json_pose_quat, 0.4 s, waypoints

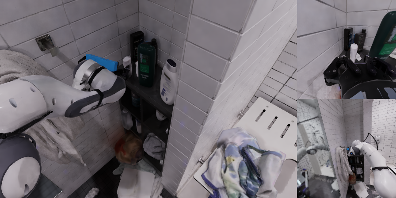R 912 -6 219, 95 -17 -25, -18 -98 0, 56. Camera 241 -296 824, 63 15 -76, 23 -97 0
{"arm": {"position": [0.912, -0.006, 0.219], "rotation": [0.054, 0.786, -0.071, 0.611], "gripper": 0.056}}

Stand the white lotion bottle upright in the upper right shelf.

{"arm": {"position": [0.854, -0.021, 0.238], "rotation": [0.081, 0.784, -0.101, 0.607], "gripper": 0.064}}
